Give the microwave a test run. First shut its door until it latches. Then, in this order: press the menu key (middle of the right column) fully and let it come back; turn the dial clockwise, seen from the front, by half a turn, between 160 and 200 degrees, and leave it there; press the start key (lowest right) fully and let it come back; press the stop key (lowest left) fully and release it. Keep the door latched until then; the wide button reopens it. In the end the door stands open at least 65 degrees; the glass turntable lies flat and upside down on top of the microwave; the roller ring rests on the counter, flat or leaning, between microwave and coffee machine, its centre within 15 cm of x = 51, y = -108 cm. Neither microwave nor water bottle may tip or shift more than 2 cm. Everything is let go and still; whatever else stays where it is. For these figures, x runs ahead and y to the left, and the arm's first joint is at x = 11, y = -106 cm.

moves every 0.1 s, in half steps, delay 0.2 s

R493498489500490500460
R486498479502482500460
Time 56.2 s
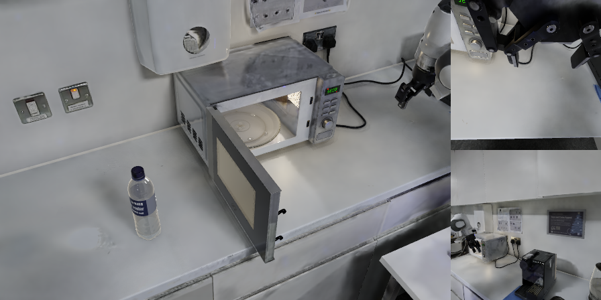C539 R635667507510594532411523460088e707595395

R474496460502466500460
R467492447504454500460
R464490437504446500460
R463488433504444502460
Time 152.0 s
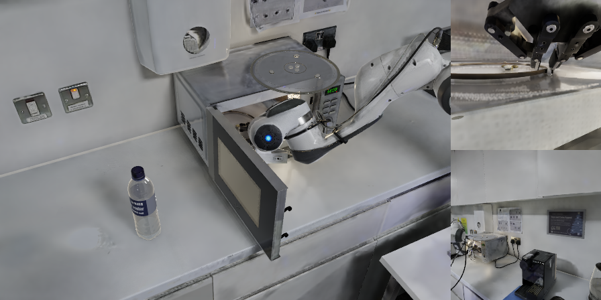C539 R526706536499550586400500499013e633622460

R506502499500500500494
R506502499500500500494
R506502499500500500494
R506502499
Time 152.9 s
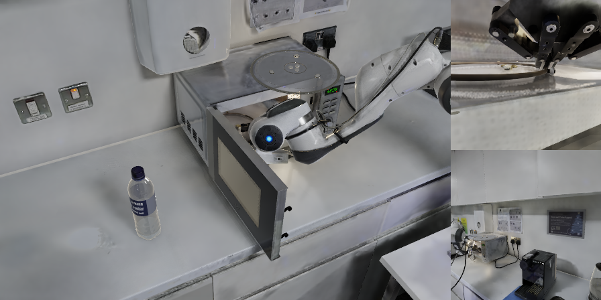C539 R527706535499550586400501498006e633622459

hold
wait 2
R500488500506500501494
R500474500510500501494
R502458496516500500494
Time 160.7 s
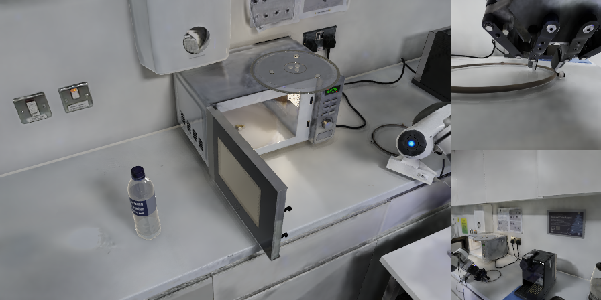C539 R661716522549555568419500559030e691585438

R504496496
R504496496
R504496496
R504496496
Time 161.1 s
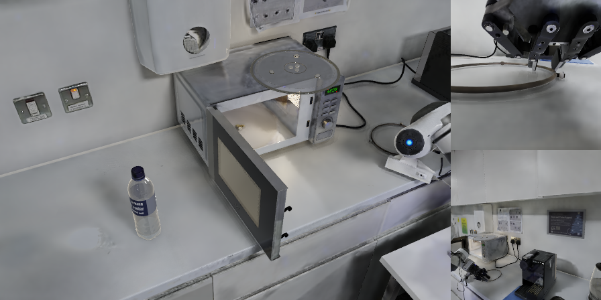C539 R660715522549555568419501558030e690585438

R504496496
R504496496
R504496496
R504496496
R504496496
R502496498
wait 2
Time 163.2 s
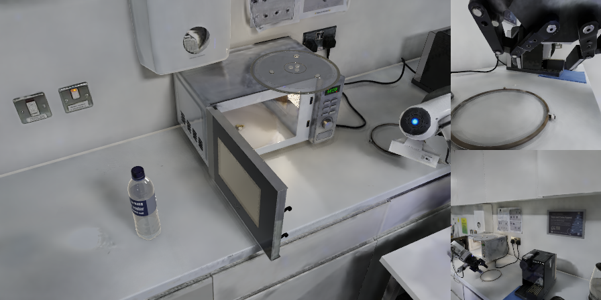C539 R657693517549554568419500558084e708586424

R489472487
R491486493
R491494495
R491498495
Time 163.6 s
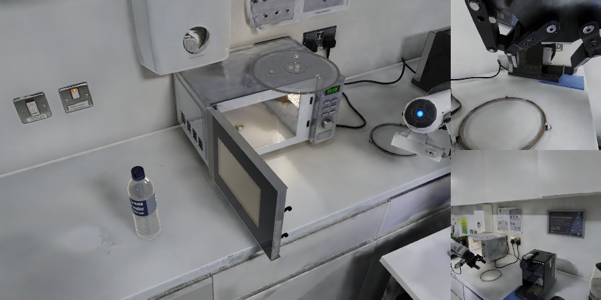C539 R656688515548555569418499557087e713588420

R491498495
R492498497
R492498499
R494500501
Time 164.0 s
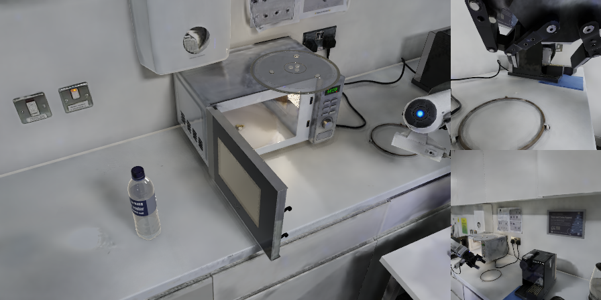C539 R655687514548554569418500557087e713588420

R498504502
R500506504
R500504504
hold
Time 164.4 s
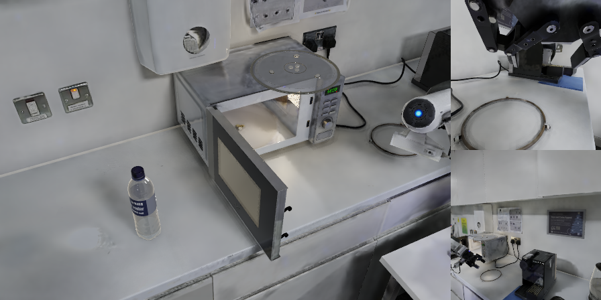C539 R655687514548554569418500557087e713587421

hold
hold
hold
hold
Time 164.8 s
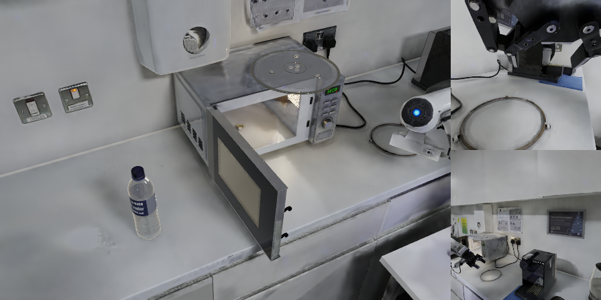C539 R655687514549555568419501558087e712587422

hold
hold
hold
hold
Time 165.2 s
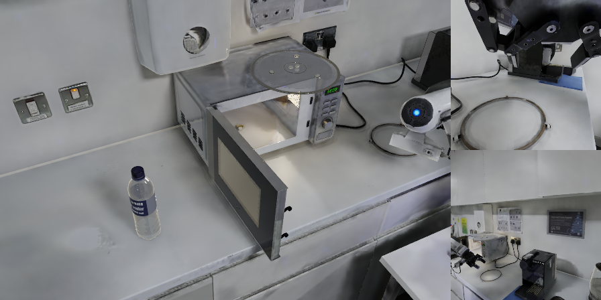C539 R655687514549555568418501558087e712587422

hold
hold
hold
hold
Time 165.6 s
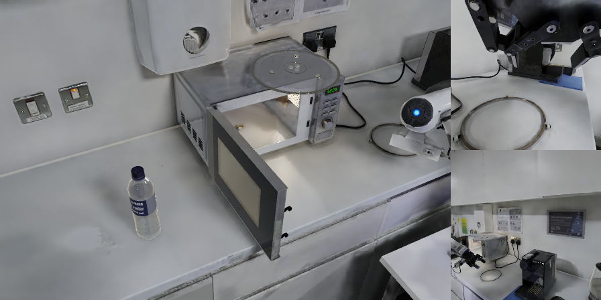C539 R655687514549555568418501558087e712587422

hold
hold
hold
hold
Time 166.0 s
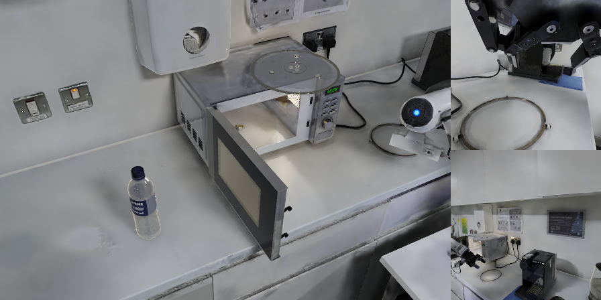C539 R655687514549555568418501558087e712587422

done
